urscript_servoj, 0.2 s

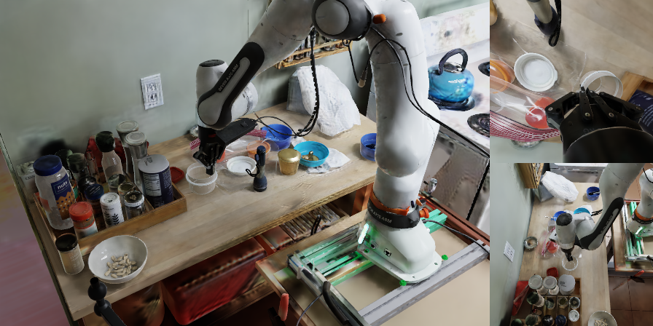R joints 29 19 1 -131 9 150 2, 459 279 48, -3 8 -100, -34 94 9, 4. Camera -549 781 915, 68 -42 -60, -53 -85 0
servoj([0.5070, 0.3258, 0.0205, -2.2811, 0.1556, 2.6240, 0.0335])
rq_move(243)

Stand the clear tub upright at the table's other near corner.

servoj([0.5177, 0.2536, 0.0231, -2.3067, 0.1427, 2.5769, 0.0439])
rq_move(254)
